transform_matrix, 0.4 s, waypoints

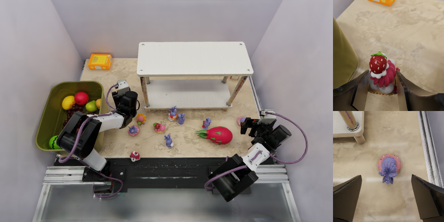R 229 -430 109, 92 -2 -40, -3 -100 -1, 85. L 390 250 112, 85 45 -29, 44 -89 -8, 42. Camera -167 9 954, 49 -1 -87, -1 -100 1
right matrix: 0.396 -0.028 0.918 0.229 -0.019 -1.000 -0.022 -0.430 0.918 -0.008 -0.396 0.109; gripper: 0.085
left matrix: 0.291 0.445 0.847 0.390 0.061 -0.892 0.448 0.250 0.955 -0.078 -0.287 0.112; gripper: 0.042

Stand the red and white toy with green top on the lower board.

right matrix: 0.394 -0.028 0.919 0.229 -0.017 -1.000 -0.023 -0.430 0.919 -0.006 -0.395 0.109; gripper: 0.086
left matrix: 0.227 -0.122 0.966 0.306 -0.078 -0.991 -0.107 0.109 0.971 -0.052 -0.235 0.158; gripper: 0.000
